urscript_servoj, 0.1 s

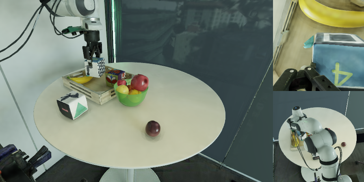R joints 12 33 5 -91 -4 123 92, 662 189 125, -2 -2 -100, 95 32 -2, 71. Camera 156 -412 387, 73 48 -49, 56 -83 3
servoj([0.2080, 0.5699, 0.0933, -1.5836, -0.0716, 2.1383, 1.6007])
rq_move(49)

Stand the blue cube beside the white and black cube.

servoj([0.2123, 0.3996, 0.0990, -1.8396, -0.0470, 2.2409, 1.6762])
rq_move(166)
